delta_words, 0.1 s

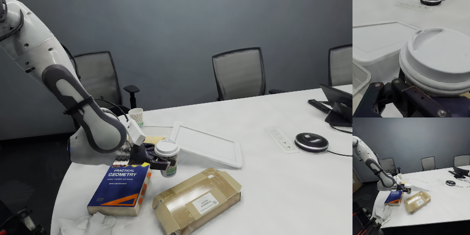R -74 490 647, 81 45 39, 43 0 -90, 80. Camera 637, -5 45 89, 99 10 0

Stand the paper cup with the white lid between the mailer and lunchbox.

R left 3 down 27 away 23 tipaway 1 ccw 2 tipright 2 open 1
